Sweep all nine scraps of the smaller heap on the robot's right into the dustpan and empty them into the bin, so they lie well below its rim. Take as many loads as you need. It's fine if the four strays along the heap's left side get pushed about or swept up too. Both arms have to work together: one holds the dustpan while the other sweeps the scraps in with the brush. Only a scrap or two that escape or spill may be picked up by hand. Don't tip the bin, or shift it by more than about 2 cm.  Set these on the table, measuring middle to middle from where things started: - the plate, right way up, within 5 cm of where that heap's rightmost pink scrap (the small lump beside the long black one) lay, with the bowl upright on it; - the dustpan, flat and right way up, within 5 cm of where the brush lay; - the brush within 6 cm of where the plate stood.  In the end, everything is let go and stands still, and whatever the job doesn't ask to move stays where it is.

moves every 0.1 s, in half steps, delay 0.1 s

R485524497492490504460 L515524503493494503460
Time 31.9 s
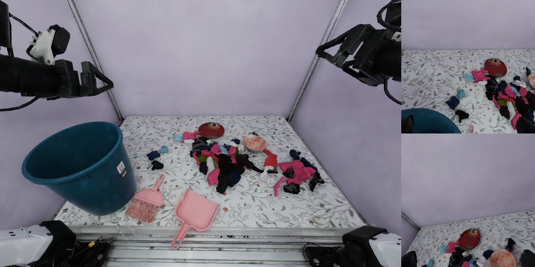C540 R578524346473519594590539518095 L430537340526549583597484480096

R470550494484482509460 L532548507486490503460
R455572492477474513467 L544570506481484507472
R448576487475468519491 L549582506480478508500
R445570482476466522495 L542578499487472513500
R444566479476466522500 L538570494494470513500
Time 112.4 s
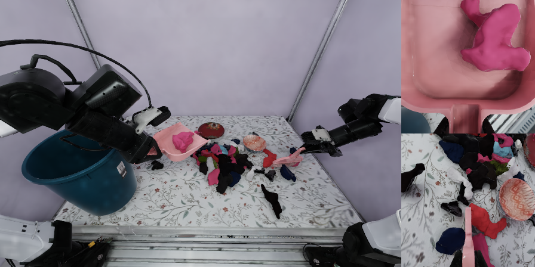C540 R590603343441578521492469595008 L467575316540585534571494430026

R485514476494500508493 L429442523513476485490
R485500476481500507493 L428448521514476486490
R483494472465502505493 L426454520515474488490
R483492467451504505493 L424464519516472491490
R483494464440504503493 L423472518517472492490
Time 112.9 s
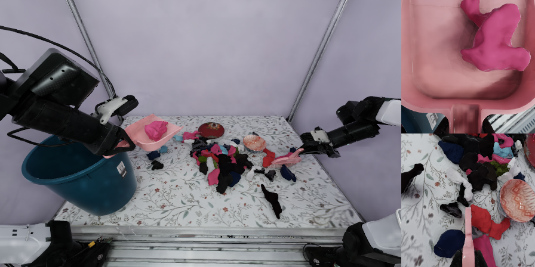C540 R590603344440577520493470595008 L449568317537583542581494441026

R482502444436506503493 L421478517516468491490
R484504427432508500493 L416486518514464493490
R487502412446510502493 L417488516516460491490
R490500404457510503493 L418490515517458492490
R490500400467510502493 L420488511518454491490
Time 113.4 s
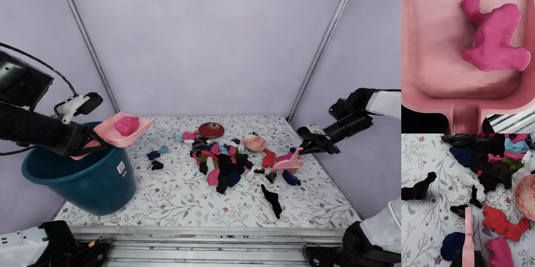C540 R589603343440580504495491599008 L432567315529581551591493458026

R493500392472510503493 L421484510519450489490
R492476393484508502493 L434482509515446481490
R495454400498506503493 L446482509511446476490
R491434405511504502493 L464484510506446470490
R490426404517502504493 L477484509501448467490
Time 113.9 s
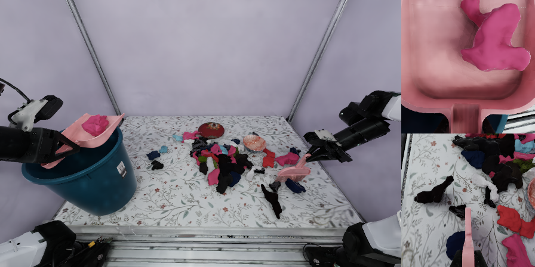C540 R590599332441581508499489599007 L417566311519577561598487485026

R486428409516502508493 L494488513496450463490
R485430415517504511493 L501486513493450459490
R486444452506518516493 L507484514496452456490
R487452487499530519493 L512482518495452453490
R490462522489542524493 L517480521497454450490
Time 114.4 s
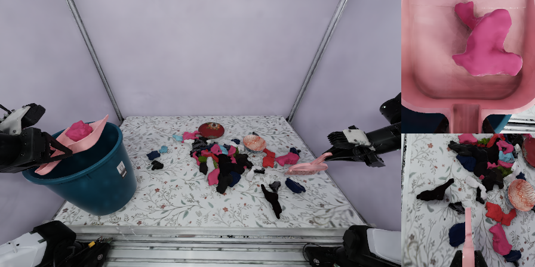C540 R592586322445579527504470595008 L414568308516580558595471514026

R495468543485550526493 L522480522497454450490
R498470554484556530493 L527476525499456448490
R498472557483556532493 L527476528497456450490
R498474549483556532493 L528472531496456449490
R498474542484556530493 L527468535496454449490
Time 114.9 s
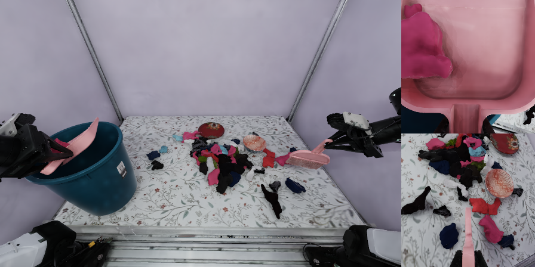C540 R594580331448576541533474591008 L416569307521581555578453540026

R502478530484558528493 L528464538496454449490
R503480521483558522493 L528460541497456450490
R510484507483558518493 L527456542499456451490
R515486496482560512493 L528452545500456450490
R521492483483562508493 L526450547501456448490
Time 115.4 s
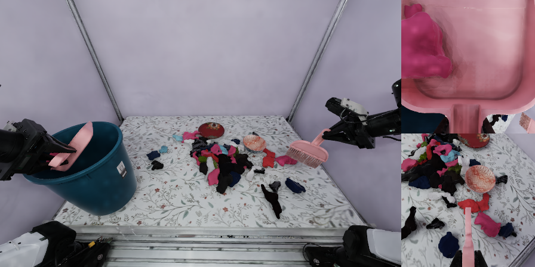C540 R597577337455573551563485577008 L418567308526581552552442563026

R525498473479562505493 L527448549503456449490
R528504466481562504493 L525446553504456447490
R531512461479562503493 L526442554506456448490
R531514461482560502493 L523448552511468459490
R528518461483554503493 L519454547513480473490
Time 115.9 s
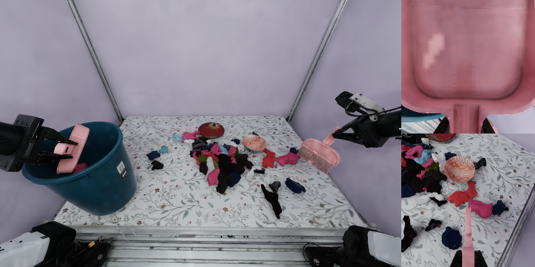C540 R601574334473576559585489552008 L420564310532579553519440578026

R525524463483548503493 L515460542517490482490
R517526471485534504493 L514462541518494488490
R513526473487528506493 L512464539519496489490
R511526473488526504493 L512464539520496492490
R512524472488528504493 L510466538520498492490
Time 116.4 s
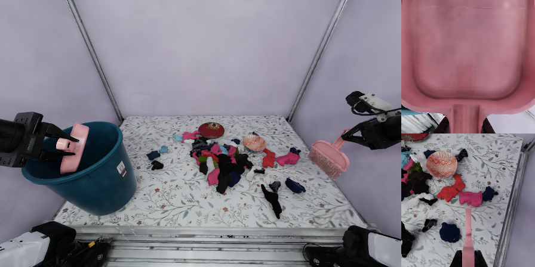C540 R605573330486577562594491533008 L421563311534577554510440579026

R513522470489530502493 L509470533516498494490
R513522470491528503493 L505478525512498496490
R508524474489522505493 L504484515508500498490
R505526479489514505493 L503492507506500499490
R502526482488510504493
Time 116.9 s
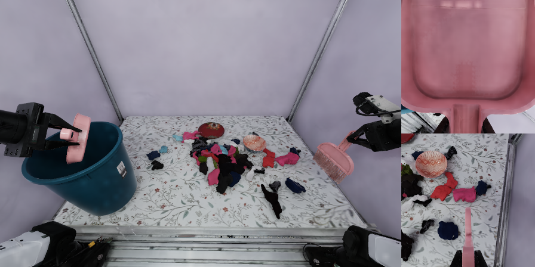C540 R607573328493577563597491521008 L422559316535572560507434575026

R501526484489508502493
R501526484489508502493 L497502498
R500524486489506502493 L498504496
R499522487491504503493 L498504496
R498512489 L498504496
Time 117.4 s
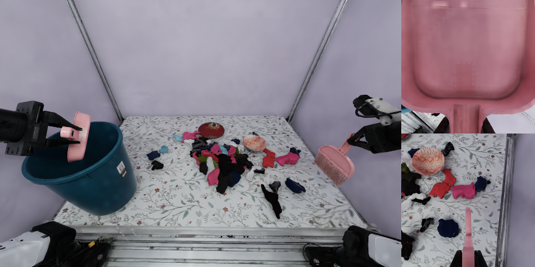C540 R608575327495579561598493518008 L422558316536571560506434574026

R497506493 L499504497
R498500496 L499506497
L499504497
L499504497
L499504497
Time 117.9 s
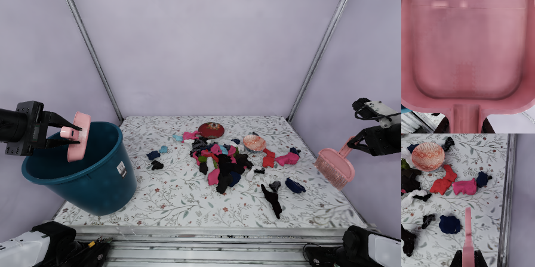C540 R608576325495580559598494517008 L422558316536571560506434574026

L499504497
R476500489 L498504499504512512490
R451500477501502498493 L497504501512522522490
R431500463 L494504501518532534490
R431498456500510500493 L494504501522538539490
R442500457499520502493 L495506504523540544490
R449506461497526501493 L496506507525542546490
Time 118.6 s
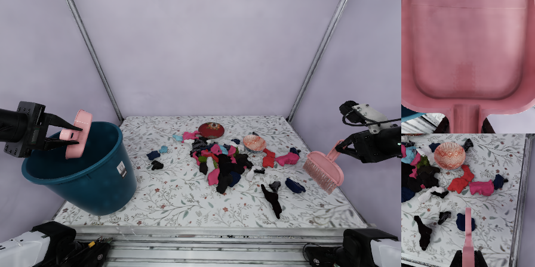C540 R594575319489579560596493526008 L422559316535572561523431569026

R451506465498530499493 L496506507525542546490
R457504467499532497493 L496504509526542547490
R461500472501536498493 L497502512526542547490
R463494475504538498493 L498500513526544547490
R483486493507536500493 L497500515528542545490
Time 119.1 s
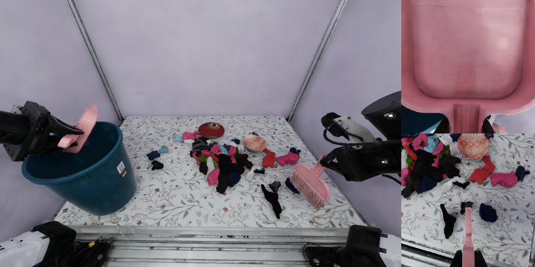C540 R578578309489582556596494528008 L422560316532573561554433551026

R504482505510534499493 L499500516528542545490
R523480516512530501493 L503500517528544545490
R527478513512520501493 L503498517528544545490
R520480513510514499493 L505498518528544545490
R517480511508510498493 L507498519526544547490
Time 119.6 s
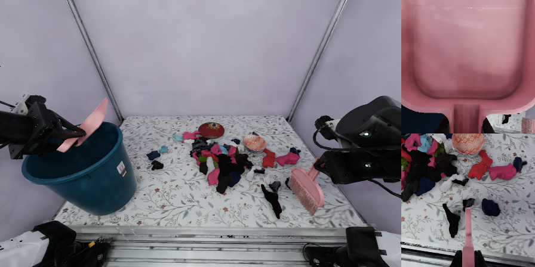C540 R575578308496582557598493517007 L422560317530572562578444528026

R513482509508508498493 L510500521525546546490
R510488507506504499493 L512500522523546544490
R505498503 L514500522523546544490
L520502521521548543490
L528506523520548542490
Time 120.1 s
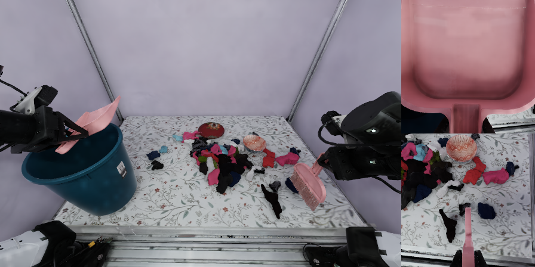C540 R576576309498580560599493513008 L424560317530572563592462499026

L531506526518548541490
L541508525515550539490
L548508525513550538490
L561510524510552536490
L570506521510552531490
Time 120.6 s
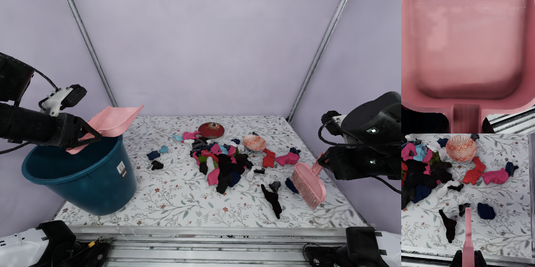C540 R577576309498580560599493512008 L431563319532577556594483470026

L580504517508550524490
L585504516507548522490
L586506512504542515490
L587510510504538512490
L588516506501534510490
